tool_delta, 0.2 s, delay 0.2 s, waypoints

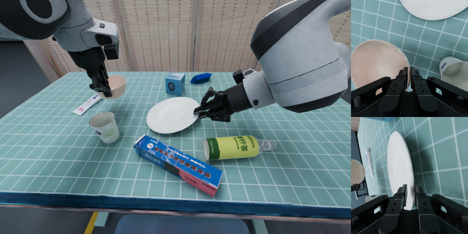R 77 308 357, -76 61 23, 58 79 -18, 13. L -228 239 393, -3 98 20, 21 20 -96, 5. Camera 362, -1 67 74, 100 2 0

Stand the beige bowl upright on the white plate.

R507509513499500499501 L517499511500498500495
